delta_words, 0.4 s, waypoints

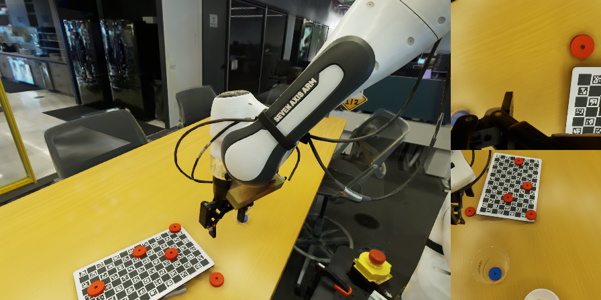R 23 445 470, 2 100 -1, -80 1 -60, 83. Camera 561, 2 43 90, 100 -4 0

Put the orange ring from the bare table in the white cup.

R left 22 down 75 near 61 tipaway 1 cw 1 tipleft 1 open 1
